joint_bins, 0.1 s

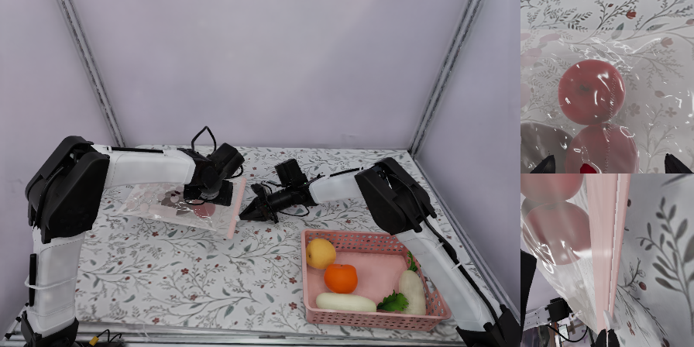R joints 38 149 104 2 -57 58, 378 71 33, -18 91 -37, 0 -38 -93, 0. L joints -39 118 86 -36 -32 -30, 415 175 87, 59 21 -78, 2 -97 -25, 80. Camera -181 6 668, 76 2 -64, 2 -100 -1

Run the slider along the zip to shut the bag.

128 127 126 126 127 127 2 129 127 126 128 129 129 229
